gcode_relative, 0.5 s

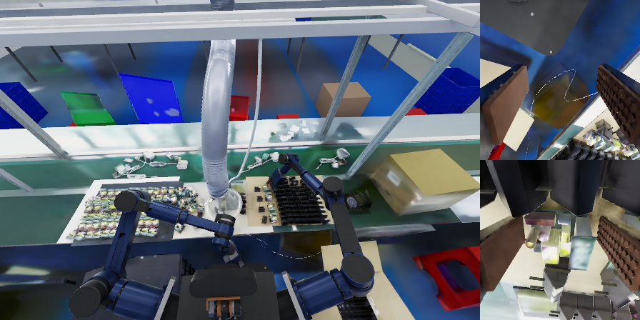R 643 -257 35, 3 36 -93, -99 -12 -8, 56. L 167 -30 170, 9 -17 -98, 87 50 -1, 54. Camera -82 -44 1189, 65 -1 -76, -4 -100 -2

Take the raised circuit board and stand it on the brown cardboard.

T1 G91 G1 X-0.2 Y-10.8 Z26.9 A0.0 B0.0 C0.0 S57.6
T2 G91 G1 X0.0 Y0.0 Z0.0 A0.0 B0.0 C0.0 S54.4
